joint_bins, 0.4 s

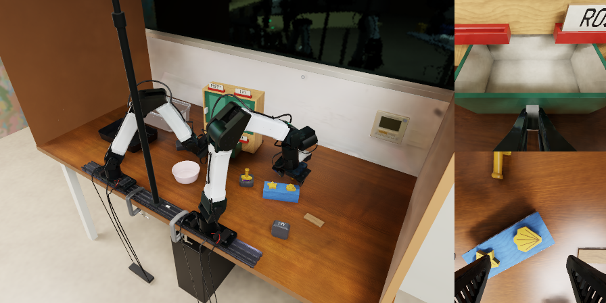R joints -28 98 69 -47 -5 -19, 327 -403 105, 25 -3 -97, -12 -99 0, 81. L joints -46 122 60 16 -45 -35, 403 -8 39, 84 12 -53, 14 -99 0, 12. Camera -598 -742 901, 67 47 -57, 57 -82 -1

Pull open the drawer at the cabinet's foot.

130 130 124 133 129 130 223 128 129 130 129 126 129 94
